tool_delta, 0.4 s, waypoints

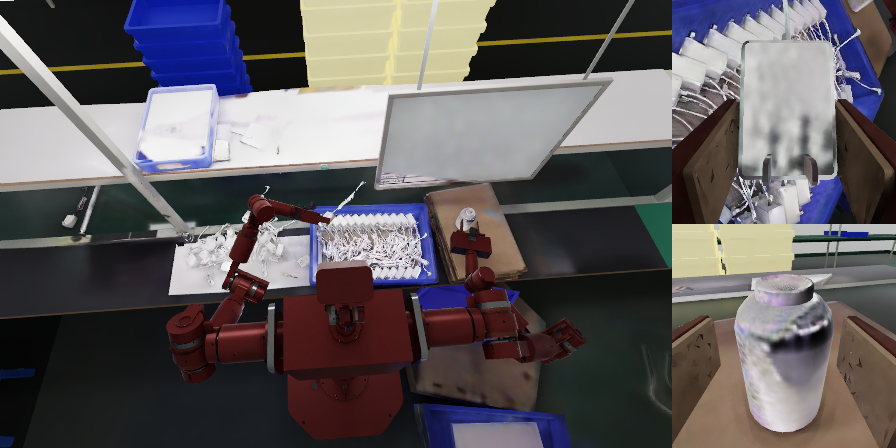R 519 1248 665, 19 18 97, 98 1 -19, 50. L -64 1171 648, 76 63 13, 59 -60 -54, 35. Camera 1401, -1 88 47, 100 1 0

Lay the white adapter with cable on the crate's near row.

R500500500500500500499 L499520504495499504465
